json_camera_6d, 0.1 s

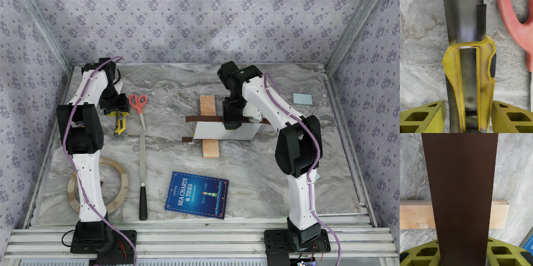R 100 -37 992, -12 48 87, 4 88 -48, 22. L -311 -76 1108, 7 48 87, 99 -13 -1, 36. Camera 971, 0 -49 -87
{"right": {"position": [0.100, -0.037, 0.992], "rotation": [0.992, 0.025, 0.127, 0.040, 0.877, -0.479], "gripper": 0.022}, "left": {"position": [-0.311, -0.076, 1.108], "rotation": [-0.108, -0.867, 0.487, 0.992, -0.126, -0.005], "gripper": 0.036}}

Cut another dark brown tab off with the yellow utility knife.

{"right": {"position": [0.100, -0.034, 0.995], "rotation": [0.993, 0.017, 0.121, 0.045, 0.870, -0.491], "gripper": 0.000}, "left": {"position": [-0.326, -0.066, 1.123], "rotation": [-0.125, -0.861, 0.493, 0.992, -0.112, 0.057], "gripper": 0.000}}
